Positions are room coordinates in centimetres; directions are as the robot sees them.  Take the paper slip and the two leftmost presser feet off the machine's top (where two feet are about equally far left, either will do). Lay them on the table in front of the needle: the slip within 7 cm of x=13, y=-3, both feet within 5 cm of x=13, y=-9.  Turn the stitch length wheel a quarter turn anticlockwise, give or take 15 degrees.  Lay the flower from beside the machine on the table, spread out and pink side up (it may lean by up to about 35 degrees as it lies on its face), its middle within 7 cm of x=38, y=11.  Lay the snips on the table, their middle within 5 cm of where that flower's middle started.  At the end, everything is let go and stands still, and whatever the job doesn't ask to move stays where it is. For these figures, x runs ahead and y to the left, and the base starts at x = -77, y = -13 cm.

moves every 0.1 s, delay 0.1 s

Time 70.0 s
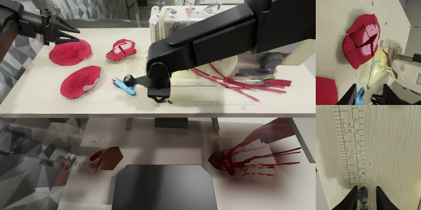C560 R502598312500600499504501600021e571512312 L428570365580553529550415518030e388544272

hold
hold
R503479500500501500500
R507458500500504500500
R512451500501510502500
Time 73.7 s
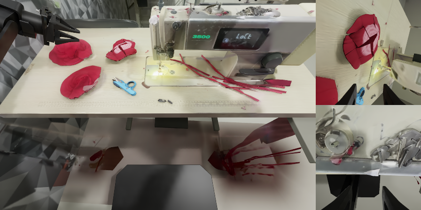C560 R554533340500600501600500498034e605472286 L428570365580553529550415518030e388544272

R505506500
R505506499
R504505500
R503504500
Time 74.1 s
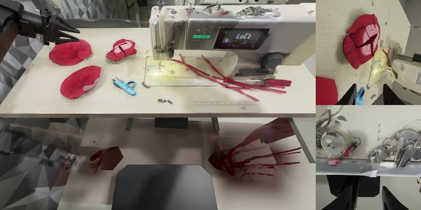C560 R555534340500600500600500497034e605472286 L428570365580553529550415518030e388544272

R501502500
hold
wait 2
R502507500
R502513500
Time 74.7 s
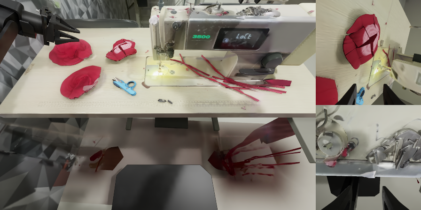C560 R555535340500600500600500497034e606473286 L428570365580553529550415518030e388544272

R502516498
R500513498
R499509497
R498506497
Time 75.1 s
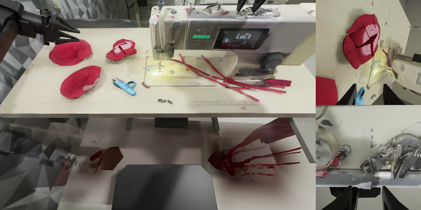C560 R557540340500600500600500496034e607475288 L428570365580553529550415518030e388544272

R498505497
R497506497
R497508497
R498507496
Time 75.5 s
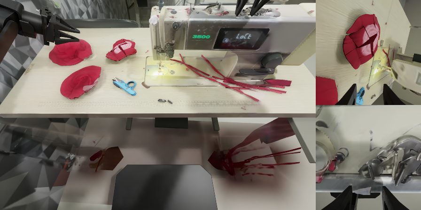C560 R557543340500600500600500496034e607476288 L428570365580553529550415518030e388544272

R498504496
R497504496
R497503497
R497503497
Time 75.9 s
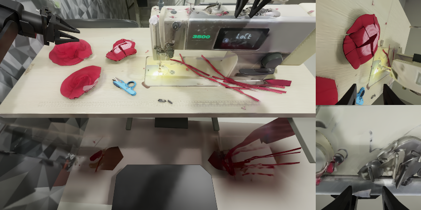C560 R557543340500600500600500496034e607477288 L428570365580553529550415518030e388544272

R497503497
R497503497
R497503497
R498503497
R499503497
R499503498
R499503498
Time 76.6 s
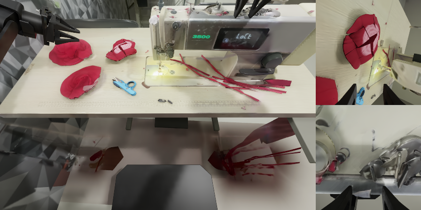C560 R556543340500600501600500496034e607477288 L428570365580553529550415518030e388544272

R499503498
R499503498
R499503498
R499503498
R500503498
R500503499
R500503499
R500503499
R500503499500500500480
R500503499500500500480
R501503499499501499488
R501503499
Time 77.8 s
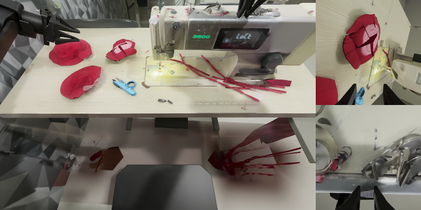C560 R556543340499600501600501497015e607477288 L428570365580553529550415518030e388544272

R501503499
R501503499
R501503499
R500503499
R501502499
R501502500
R502503500
R502503500
R502503500
R501503499
R501503500
R501503499
R502503499
R502503499
R501502499
R500503501
R500505503
R500504505
R501504507
R500505508
R500505510
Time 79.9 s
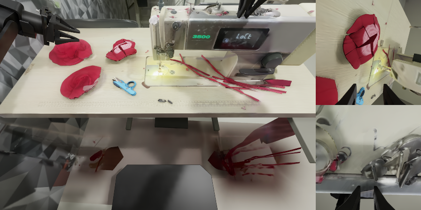C560 R556543340499600500600501497015e607477288 L428570365580553529550415518030e388544272

R500505508
R500505506
R500505504
R500505504
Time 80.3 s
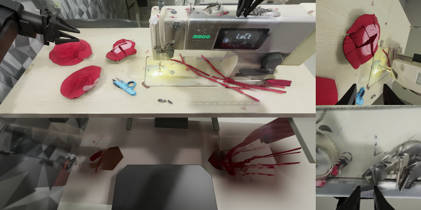C560 R556543341499600500600501496015e606477289 L428570365580553529550415518030e388544272

R500505504
R500505504
R500505504
R500505504
R500505504
R500505504
R500505504
R500505504
R500505504
R499498505
R497491506
R497490504
R497488502
R497487500
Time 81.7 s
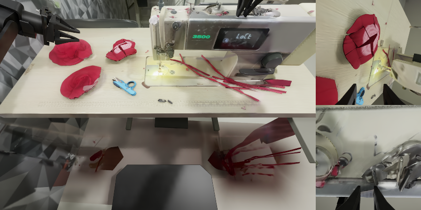C560 R556543341500600498600500496015e605477289 L428570365580553529550415518030e388544272

R497487499
R496488499502499501525
R496488501503499501525
R497488502503500501516
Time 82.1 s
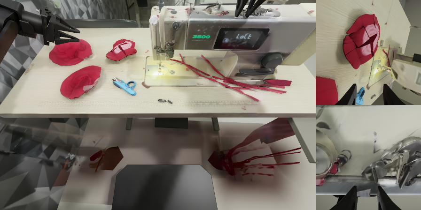C560 R556543341501600498600499496030e605477289 L428570365580553529550415518030e388544272

R497488502
R497488502
R497488503
R497490503
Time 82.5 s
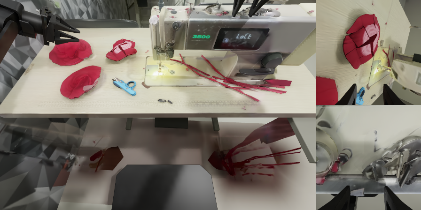C560 R556541341501600499600499496038e605476289 L428570365580553529550415518030e388544272

R498493502
R499496501
R499497501
R500498501
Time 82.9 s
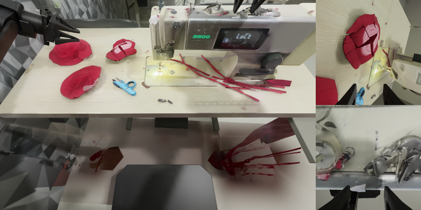C560 R555540341500600500600500496038e606475288 L428570365580553529550415518030e388544272

hold
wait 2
R495502498
R492505497
R490507496
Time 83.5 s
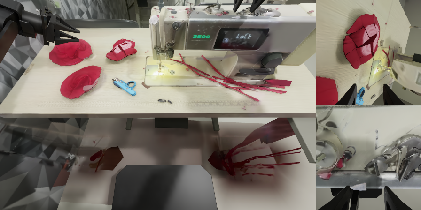C560 R555539341500600501600500494038e605475288 L428570365580553529550415518030e388544272

R490507494
R492511495498498499500
R495513496
R496513497
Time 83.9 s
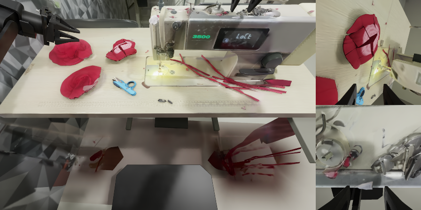C560 R553540340500600501600501494038e605476289 L428570365580553529550415518030e388544272

R496512496
R496512497
R497510496
R497508497
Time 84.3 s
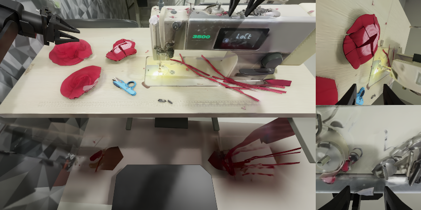C560 R553542340500600501600500494038e605477290 L428570365580553529550415518030e388544272

R497506497
R497506497
R497506497
R497506497
R497505498
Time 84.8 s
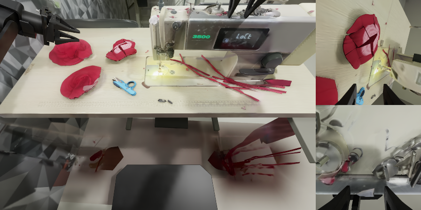C560 R553543340500600501600500494039e605477290 L428570365580553529550415518030e388544272

R498504498
R498504498
R499504498
R499504499
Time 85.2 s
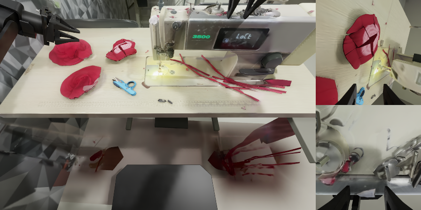C560 R553543340500600501600500494039e605477290 L428570365580553529550415518030e388544272

R499504498
R499503499
R500503499
R500503499
R500503499
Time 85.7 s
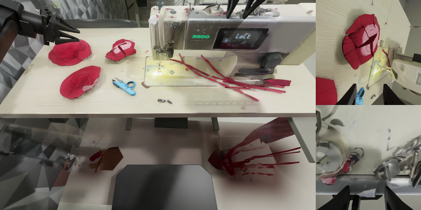C559 R549544342500600501600500496039e601478292 L424571366579553530550415519030e385545273

R500503499
R500503499
R500503499
R500503499
R500503499
R500503499499499500474
R500503499499499500474
R502501499500500500484
R505498499500501499492
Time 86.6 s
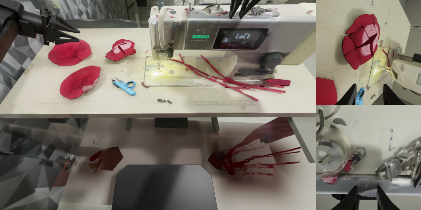C559 R548544342499600501600501497022e601478292 L424571366579553530550415519030e385545273

R505498499499501500492
R505498500500501500492e500501501
R505498501
R505499501
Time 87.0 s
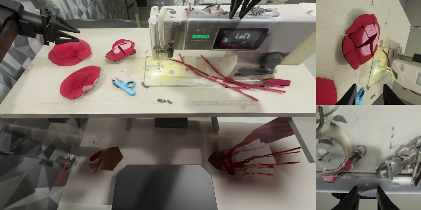C559 R548544341499600500600501498022e601478292 L424571366579553530550415519030e385545273

R505499501
R505499501
R505499501
R503499501
R502498501e497501502
R502499501
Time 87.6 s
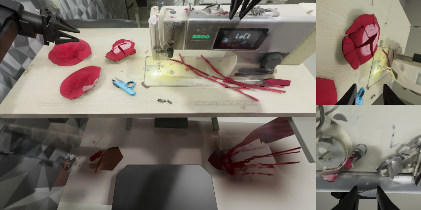C559 R548544341500600500600500498022e602479292 L424571366579553530550415519030e385545273

R502499502e497501502
R502499501
R502499501
R501499501e497501502
R502499501e497501502
hold
Re497500502
Re496500503
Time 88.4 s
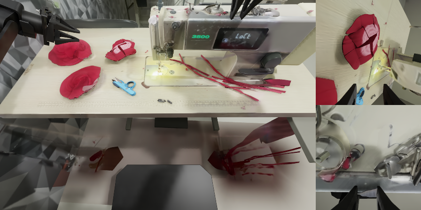C559 R549544341500600500600500497022e602478292 L424571366579553530550415519030e385545273

Re496500503
R498493503
R496487506
R496479506
R498473506
R488478492501496499490
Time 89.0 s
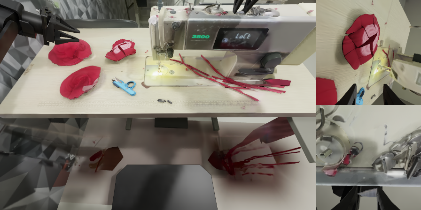C559 R549540341499600499600501496022e602477291 L424571366579553530550415519030e385545273

R479486480501491499490
R476493475500489499490
R473498470500488499490
R471500468500488499490
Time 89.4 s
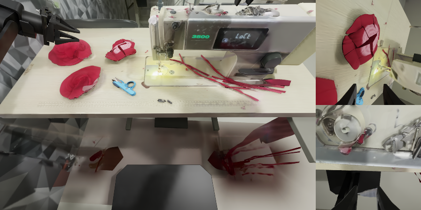C559 R545535336499600500600501503022e601473289 L424571366579553530550415519030e385545273

R469501465499486499490
R468502466500485499490
R469503466500486500490
R470505466499486500490
